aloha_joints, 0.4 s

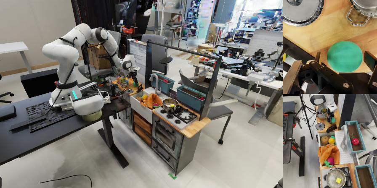R joints 29 67 -16 -88 17 158 28, 671 154 139, 14 -9 -99, 33 94 -4, 86. Camera -124 -1055 890, 50 69 -52, 81 -59 0
[0.511, 1.167, -0.274, -1.528, 0.288, 2.757, 0.490, 0.96]

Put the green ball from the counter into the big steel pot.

[0.481, 1.166, -0.241, -1.536, 0.295, 2.804, 0.479, 0.96]
